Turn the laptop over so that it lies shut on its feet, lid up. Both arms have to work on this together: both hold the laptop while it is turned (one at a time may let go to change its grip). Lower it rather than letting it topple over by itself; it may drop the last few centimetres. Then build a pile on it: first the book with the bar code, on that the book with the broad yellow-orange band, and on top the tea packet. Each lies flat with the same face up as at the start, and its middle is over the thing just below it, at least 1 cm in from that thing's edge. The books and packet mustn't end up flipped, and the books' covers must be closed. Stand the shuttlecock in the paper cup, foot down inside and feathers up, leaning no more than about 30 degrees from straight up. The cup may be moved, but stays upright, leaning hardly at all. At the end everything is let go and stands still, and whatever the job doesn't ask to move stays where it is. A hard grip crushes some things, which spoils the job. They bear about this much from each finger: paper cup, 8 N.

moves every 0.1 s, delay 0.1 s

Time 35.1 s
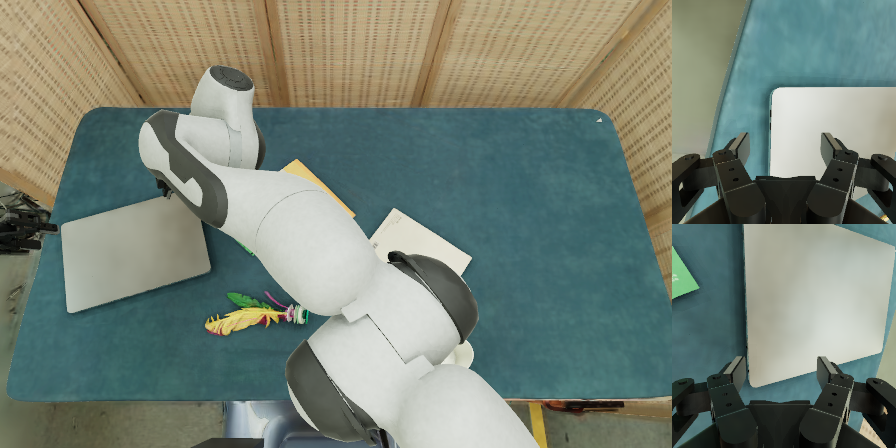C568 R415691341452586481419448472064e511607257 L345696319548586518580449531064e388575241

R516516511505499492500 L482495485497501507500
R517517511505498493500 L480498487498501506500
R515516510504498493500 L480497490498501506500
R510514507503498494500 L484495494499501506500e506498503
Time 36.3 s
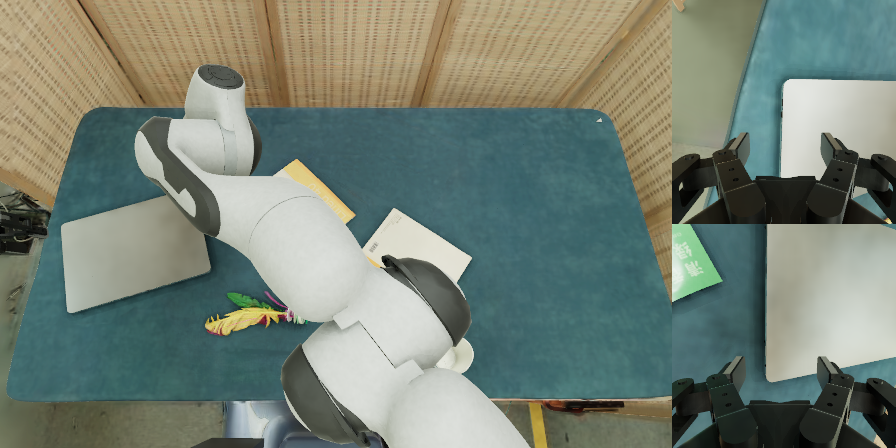C568 R419694344459590484416456469064e509608257 L341693315540590515584457532064e393571241

L500502501
L500502501
L500501502
L500501502
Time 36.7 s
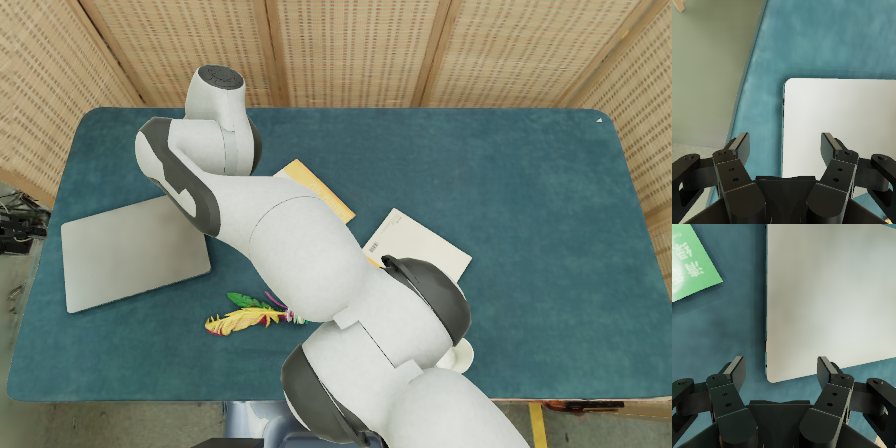C568 R419694344459590484416456469064e509609257 L341694315540590515585457531064e392571241

hold
hold
hold
hold
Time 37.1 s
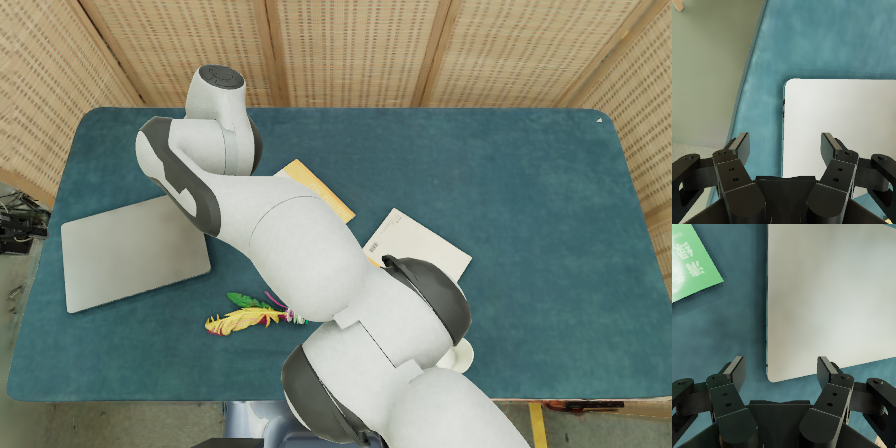C568 R419694344459590484416456469064e509609257 L341694315541590514585457531064e392572241

hold
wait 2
R514498496501499499496 L515497502503504501500
R528495493502497499500 L530494504504509503500
R542493490503496498500 L543491505506513504500
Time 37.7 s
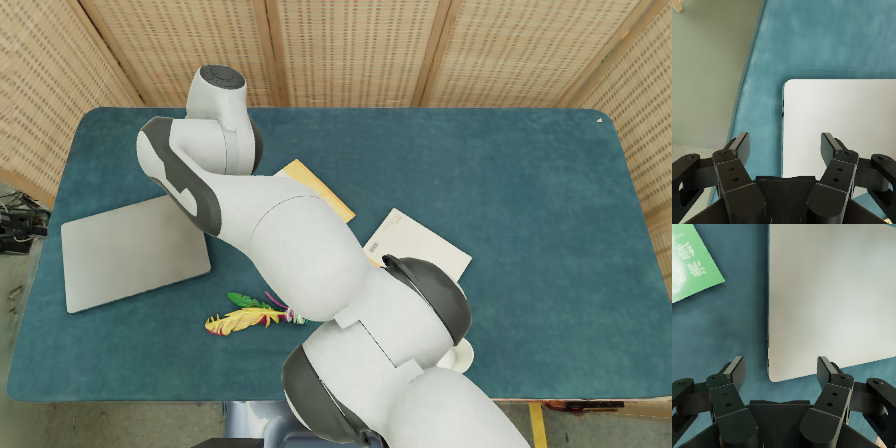C568 R420694344459590484415456469062e510607257 L341694315541590514585456529064e392572241

R537491489502496499500 L538491503505510504500
R542489484502496498495 L541490501505511506500
R545489480503495498495 L543491499505513507500
R550490477503495498500 L548492499506515508500
